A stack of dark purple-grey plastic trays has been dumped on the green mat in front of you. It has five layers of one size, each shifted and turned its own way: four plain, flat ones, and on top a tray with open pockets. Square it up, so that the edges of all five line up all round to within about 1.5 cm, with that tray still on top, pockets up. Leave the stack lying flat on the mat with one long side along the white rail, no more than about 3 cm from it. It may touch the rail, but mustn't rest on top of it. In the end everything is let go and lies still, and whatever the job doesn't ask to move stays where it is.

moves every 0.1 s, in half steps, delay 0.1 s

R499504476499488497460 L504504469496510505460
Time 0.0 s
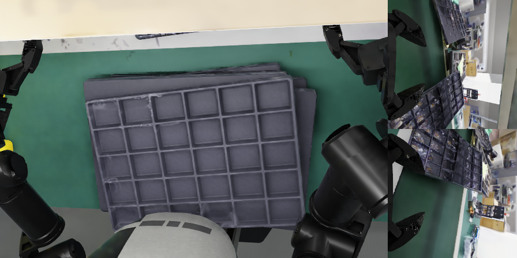C609 R538694259475560576595499532093e531685141 L372694250522529593597498477093e387683110

R497508449497476497460 L507506440493520508460
R506510444496478494460 L500506435492520510460e441464439
R506510444496476494463e556486443 L500506435491520511460e437458438
R501510440496472494478e559480440 L502510427490522513476
R508510443497478492487 L503508434494520510486
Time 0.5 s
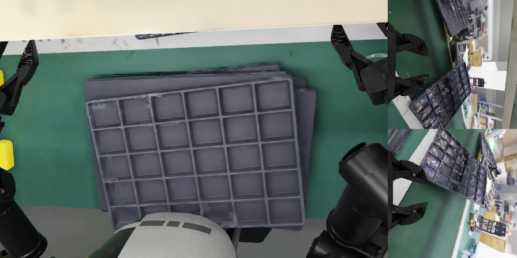C609 R536695246460562567585497553038e539683131 L374696235537537585591503459039e378677100

R504510443496478494495 L503508434492520510495
R501510440496474494500 L505508429491522511500e464454451
R505510446498476495500 L502506436492520510500e466456456
R504512443497476497500e534476453 L504510432492520510500
R503514439495474496500e539470451 L505508429491522511500
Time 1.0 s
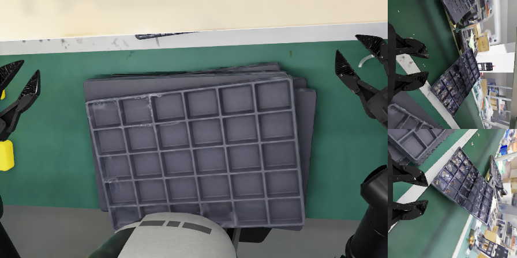C609 R535697232448565556571495571034e546679120 L376697219548546575582506443034e371667089

R507514445494478493500 L503510434491520511500
R506514444496478494500 L502508436491520511500
R501514440496474494500 L505510431491522511500
R504514443495478496500e532468463 L502510436492520510500
R503512445495476496500e536462465 L503512434492520510500
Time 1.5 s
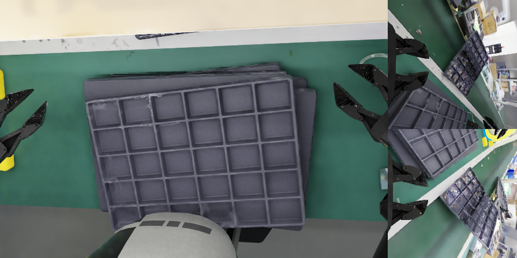C609 R534699218440569542553495585034e553673111 L378699202557555561569508428034e368658080

R505516440494474493500 L505512429491522511500
R503516445496476494500 L503512434492520510500
R501514444496476494500 L503512434492522510500
R501514440496474494500e539452468 L503514430492522510500
R503514445495476496500e545446469 L502514436492520510500
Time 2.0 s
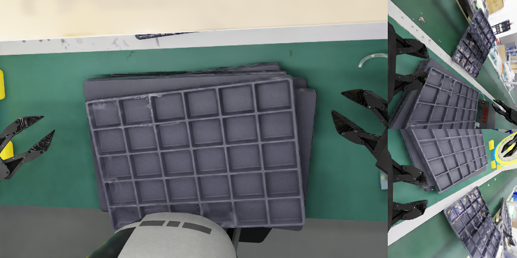C609 R534702204436572525531494595034e559666104 L380702185562564545552508415034e367650074

R505518440493476495500 L503514434490520509500
R502518438496474494500 L503516428489522511500
R501514444498476495500e530454480 L501514434492520510500
R501514444495476496500e539444484 L503514434492520510500
R503516439493474495500 L504516432492520510500
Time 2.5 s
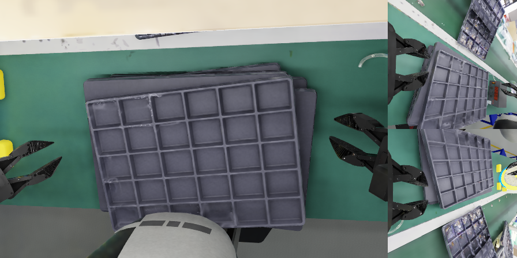C609 R533705190435576509509496600034e567655099 L381705169564572528535506407034e367643070

R503516445495478496500 L504514437493518508500
R502510468497488497500e526460495 L503508462494510504500
R502508475497490497500e531454498 L499506470494508504500
R502506468497486497500 L500506468496510505500
R501506472499488497500 L502506468496510505500
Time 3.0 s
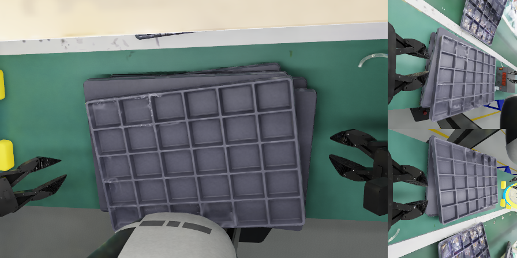C609 R533708181437578498494498600034e573646097 L382708158563576517524502403034e367638067

R502506479499490497500 L502504473496508505500
R503506482498492499500e522466505 L502502479498506504500
R502504486498494499500e524462505 L500502483499506502500
R502504484497494497500 L500504485497504501500
R501502487 L498504484497504503500
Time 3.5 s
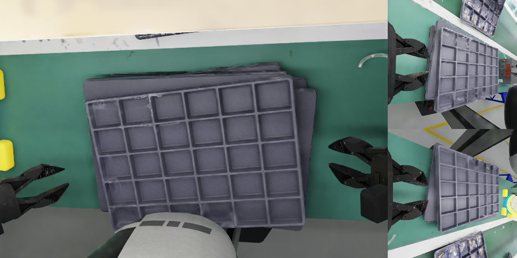C609 R534709176438578493488500599034e576641097 L383709153562578512518501402034e368636066

R500502489500494500500 L500504485
R501502487498494499500e513480505 L502502486499506502500
R501504492e515476506 L502500490
R502502494 L500500496
R501500498 Le494490500
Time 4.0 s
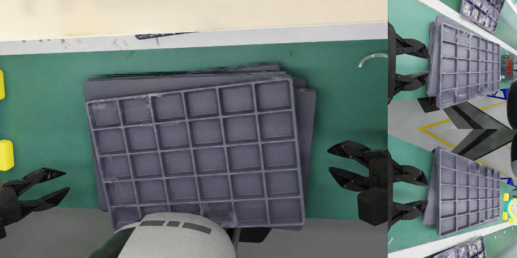C609 R533709174439579490485500599034e577638098 L383709151561579510516501401034e368634066

hold
hold
hold
hold
R488526497 L513526505
R477554493502502501500 L527554509500502500500
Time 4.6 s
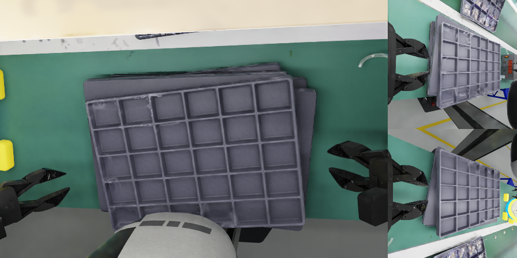C609 R533711175439579491485500599034e577638098 L383711151560579510515501401034e367635066

R472562489 L536562508
R471552491 L534550507
R470542494 L533542505
R467536495 L535538504
R469534496 L533534503
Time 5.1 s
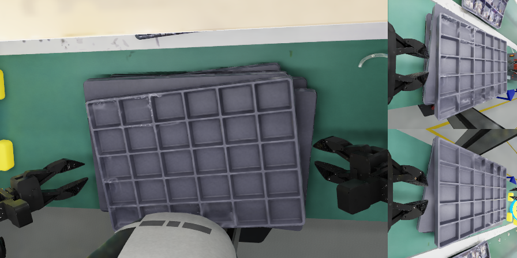C609 R526724173439579492486499599034e577641099 L391723153560579509514501401034e366639069

R478522495 L523522503
R482508497 L519510501
R481502499 L521504502
R477496499 L524498504
R479494498 L522496505
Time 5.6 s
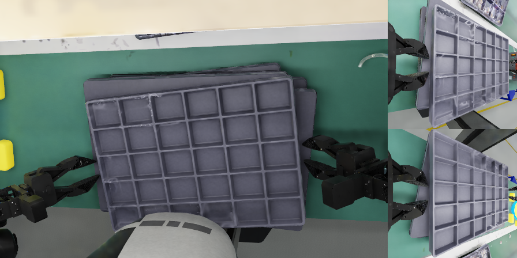C609 R521726172439579491486500599034e577642100 L396726153561579509514500401034e367641069

R481494499 L518496503
R488498497 L512496503
R492488499 L510486502
R493478497 L510478502
R491482496e491504490 L509482499
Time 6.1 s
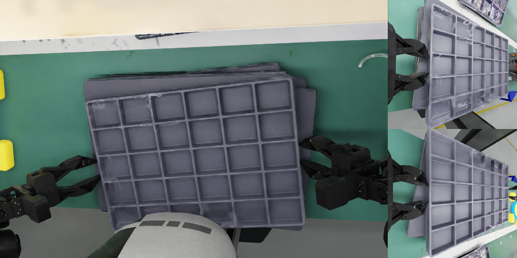C609 R520724172440579492486500599034e576642099 L397724154560579509515500401034e368641069

R490490498e492506493 L509490499
R491494501 L509494499
R492496499 L509496499
R490496498 L509496499
R490496498 L509496499
R490496498 L509496499
R490496498 L509496499
R483496500499504502500 L498496514499504497500
R474496500499506502500 L489496528499508497500
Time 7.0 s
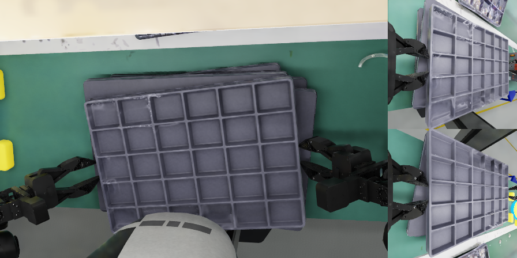C609 R520724172440579492488500599034e575643098 L397723154560579508514499401034e366641070

R468494500501506503500 L482496538503510499500
R468494498501506503500 L482498538503510499500
R468496498501506503500 L482498538501510498500
R468496498499506502500 L485496537501510498500
R477504497 L494506521
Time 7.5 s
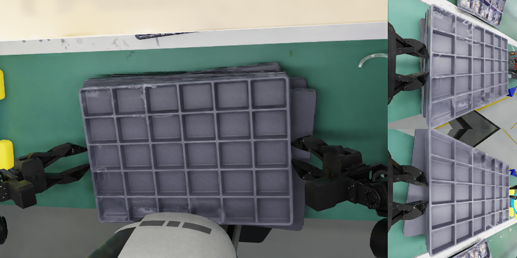C609 R514724173440580496494500600034e573643096 L391723164561579504506500400034e359646077

R486512498 L504516506
R513512501 L488514497
R533504503 L467508495
R529516503500502506500 L470522499
R511530500500502511500 L488536502
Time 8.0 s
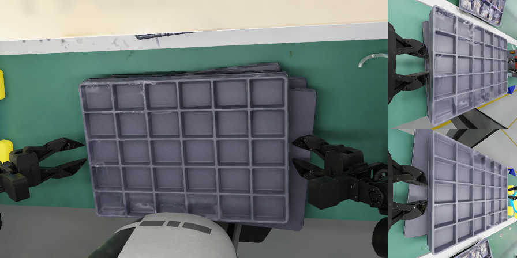C609 R517726173437578497494500600034e573645097 L386726164561579504505501400034e356648081

R500538500499502513500 L504540502
R500538500498500510500 L504542502
R487522501 L516526502
R476506501 L526510500
R476498501 L525500502
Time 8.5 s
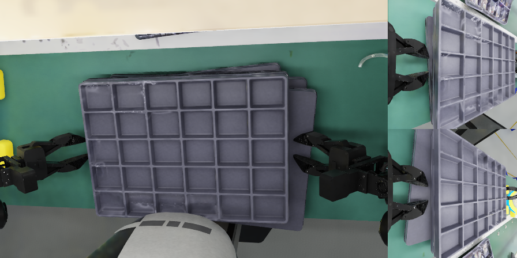C609 R515733172432573496495500600034e573648099 L388734165561579503505500400034e356650083

R480498501 L522498500
R482498501e490510494 L519498501
R483496500e490510494 L519498501
R485484500 L518486499
R486472498 L518474499
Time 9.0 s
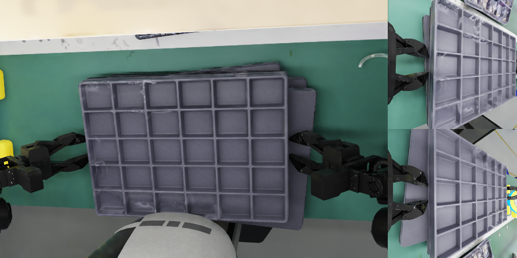C609 R514733173434575496495501600034e572649098 L389733165560580504506500400034e356650083

R486476498 L519478497
R484486498 L516488498
R484492498 L517494496
R484492498 L516494498
R484492498 L516494498
R484492498 L516494498
R484492498 L516494498
R484492498 L517494496
R497492486500502504500 L529494497500504496500
R510492476500504504500 L542494498500506496500
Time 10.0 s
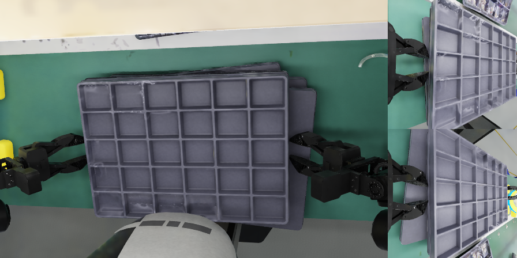C609 R515731172434575497496500600034e571647096 L390731165560580504506500400034e357650082

R518492471500506504500 L551494497500508496500
R520492472500506504500 L553494498502510496500
R521494470500506504500 L553492498502510496500
R520494472500506504500 L553492498500508494500
R520494472500506504500 L553492498500508494500
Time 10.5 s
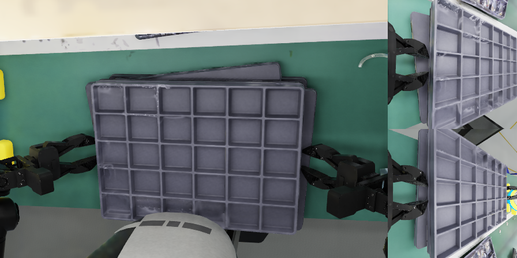C609 R523731165433574500501500600034e569643090 L398731165560580500501500400034e356651083

R520494473500506504500 L553494498502510496500
R507502483 L540502497502508496500
R494510493 L527508498500504494500
R507506499 L494508498
R530502499 L471504497
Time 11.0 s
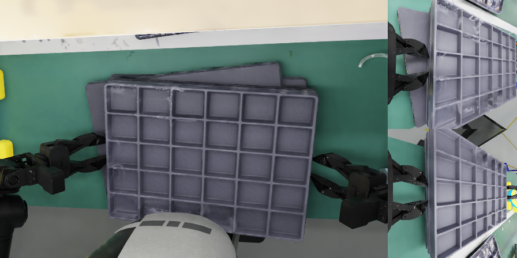C609 R527732161432573502504500600034e568641088 L402733165561579498497500400034e356653086

R525526502501500492500 L473520502499500491500
R512548503499500480500 L486534503499498487500
R492534503499500487500 L499530502499500487500
R479512504 L513516499499500493500
R471502503 L526504500
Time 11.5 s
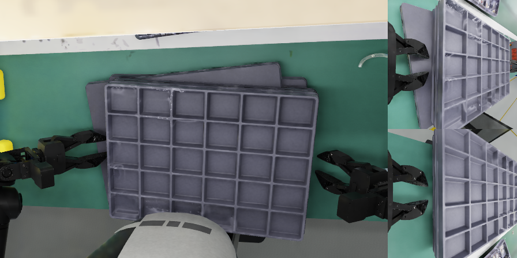C609 R530739162439579502504500600034e568643088 L400737165568573498496500400034e355654088

R475498503 L524500499
R480498502e488510493 L522498498
R482498501e488510493 L520500499
R480496502 L522498498
R482484501 L521486496
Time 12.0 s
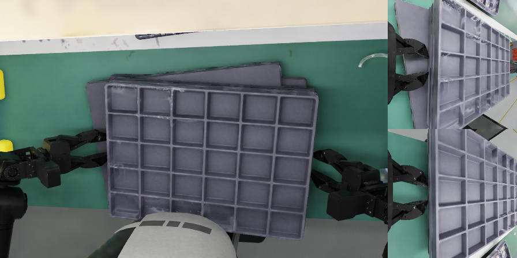C609 R527739162440580502504501600034e566643087 L402737166567574498497500400034e356655088

R482472501 L519474495
R480476501 L519478495
R480484502502498505500 L519486497
R480490501502498505500 L519490497
R480490501502498505500 L519490497
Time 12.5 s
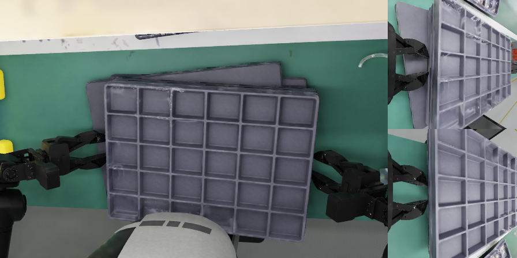C609 R527737162441580502505501600034e566644088 L403735165566575498497500400034e356654087

R480490501502498505500 L519490497
R480490502502498505500 L519492497
R480490502502498505500 L519492497
R480490502502498505500 L519492497
R465490518502494505500 L505492493500496496500
R451490534502488505500 L490492492500492496500
R441488543502486505500 L480492490500490496500
R440488542501486507500 L480494490502490494500
R438488542503486508500 L480494490502490494500
R440488542504486506500 L482494491500488496500
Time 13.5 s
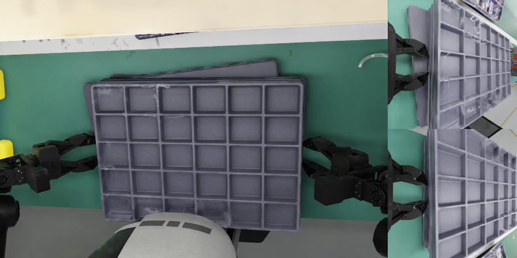C609 R520737171440580497496501600034e569649096 L395735163566575503505500400034e357652084

R438488540502486505500 L481494492502488496500
R438488540502484505500 L481494492502490496500
R454496522501488507500 L494500493502494494500
R470504505501494507500 L510506497
R505504498499498508500 L493506497500500500500
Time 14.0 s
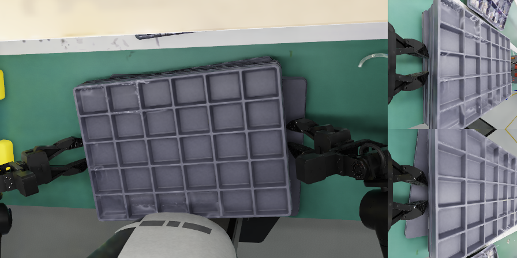C609 R512738179440580493489500599034e571654104 L388736162566575509513500401034e358650081

R530500501499498513500 L470502494499502508500
R547502480 L472504517499502508500
R554506457499502497500 L480508537500500506500
R542504444 L492508546
R528502464499502497500 L497508529
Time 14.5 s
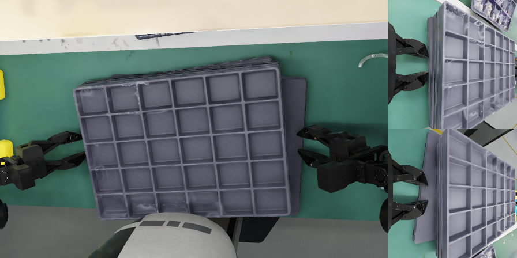C609 R521738172436577492487499599034e572651102 L384737168563577508513501401034e356651085

R523504470 L499506523499502502500
R520502472502500496500 L498506521
R520504472 L497506523
R516500476 L498508516497500501500
R514500482 L499506513
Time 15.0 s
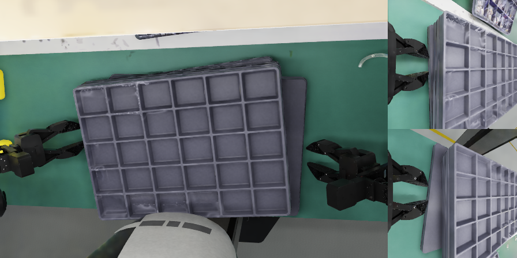C609 R526738165438578493487499599034e572646097 L383738173562578508512500401034e354654089

R512502486 L500504511
R509502489 L499504508
R506500490 L499504508499500502500
R506500490 L500504506
R508500490 L501502507
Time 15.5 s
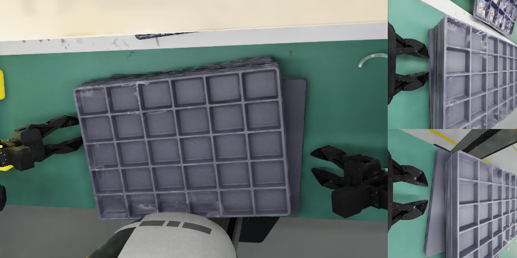C609 R528738162438578493487500599034e571645095 L383739175561579508512500401034e353655092

R508502490499502497500 L501502507
R504502495e492504493 L500502504
hold
hold
hold
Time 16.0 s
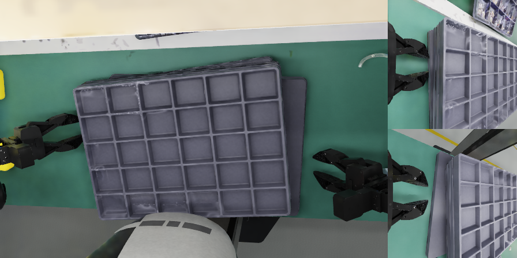C609 R529739161439579493488500599034e571645094 L383739177561579508512500401034e353655092

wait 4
R485498520 L499496487501500498500
R472498543 L499490471500500494500
R461496553 L497488464501498492500
R461496553 L494488463500498494500
R455498551501496503500 L505494450500500494500
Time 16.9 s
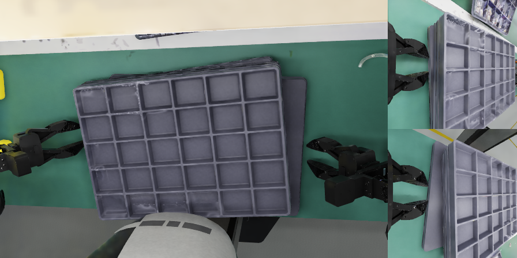C609 R523738170439579493489501599034e571649099 L383737171565576508512500401034e354653088

R454500548 L514502445500500494500
R459502542 L517504448500498494500
R472500525 L508502469
R475498507 L515500489
R473500498 L525500502
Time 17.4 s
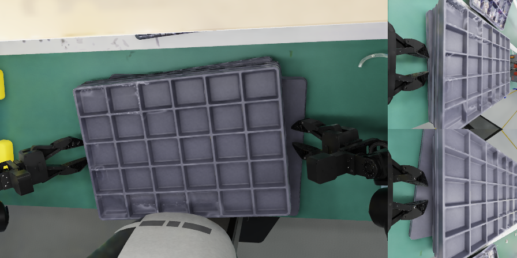C609 R515738178439579492488500599034e571655105 L386738161567574508512500401034e357651083

R476500496 L524498504
R479498498 L521496502
R482498497 L519496501
R482496497 L521496502
R482484497 L519482501
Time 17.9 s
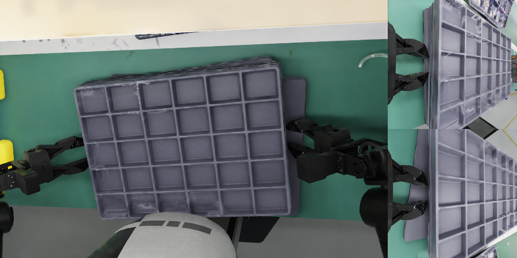C609 R512739178440580492488500599034e570656105 L388738162566575508512500401034e358651082

R482472497 L519470501
R483476495 L519474501502502494500
R481484494 L517484500502504494500
R481490494 L518490499502504494500
R481490494500496504500 L517490500502502494500
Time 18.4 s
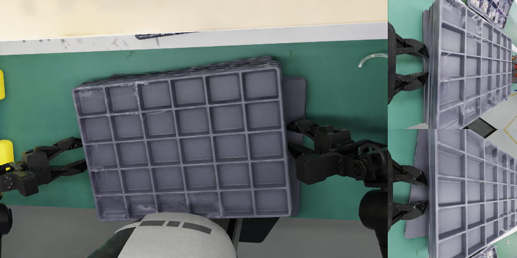C609 R512736178441580493488500599034e571655105 L388736162566575508513499401034e359650081

R481492494 L519490501
R483492495 L519490501
R481492494500498506500 L517490500
R481492494500498506500 L517490500
R472492506500494506500 L510490496502498494500
R463492515500490504500 L504490491502494494500
R468500511500492504500 L507500492502496496500
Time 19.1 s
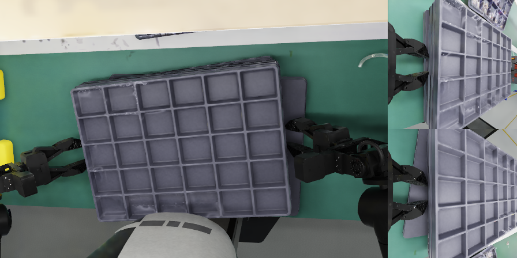C609 R511736180441580491486501599034e571656106 L387736161566575509515499401034e359650080

R477510499500496504500 L514508497
R506510496499498508500 L495506496503502503500
R532502502500498511500 L471500492500502511500
R550502484 L472502517501502509500
R560506460499500497500 L480510539
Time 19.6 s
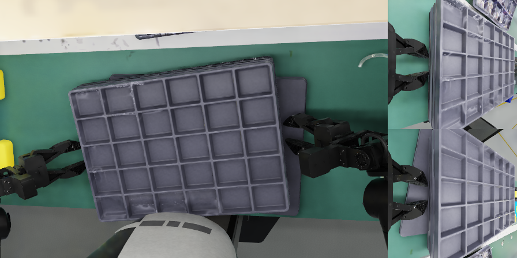C609 R514737180437577490483499599034e572656108 L383737160562578509515500401034e359650080

R551508445 L491514548
R534506464 L496510531
R525504469 L498506525499500502500
R525502471501500498500 L499506523
R525504471 L498506525
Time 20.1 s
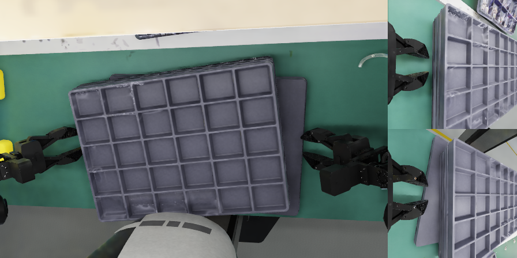C609 R523738171439578489483500598034e573650103 L382740169561579509515500401034e356653086

R521502476 L499506519
R516502481 L498504514
R513502484 L499504513
R510502487 L498502510
R509502489 L499502508
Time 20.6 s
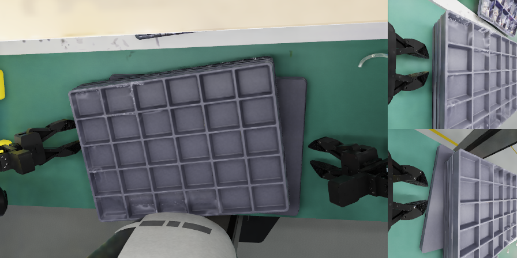C609 R527739167439579489483500598034e573648100 L381741173561579509515500401034e354655090

R509502489 L499502508
R509502489 L501502509
R506502490 L501502507
R505500493
hold
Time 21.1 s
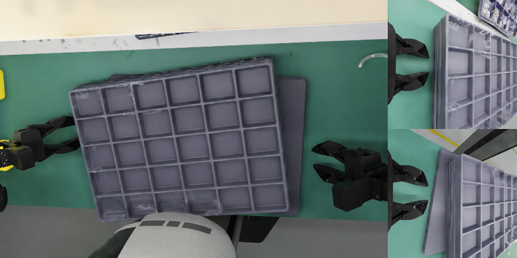C609 R529739165439579489483500599034e573647099 L381742175561579509515500401034e354656091

hold
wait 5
R496512500 L508508501
R491524501 L517516500
R491528501 L526512500
R493524501 L533506498
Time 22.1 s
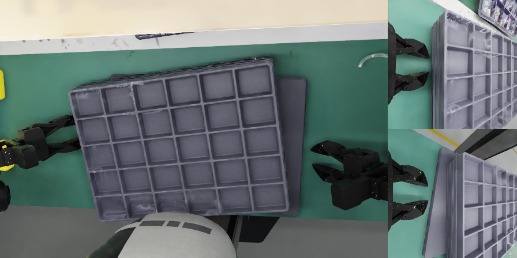C609 R528742164439579489483500599034e573648099 L383744174561579509515499401034e355657091

R493514501 L539500499
R493504501 L543498496
R492500503 L543498494
R492500503 L543498496
R492500503 L543498496
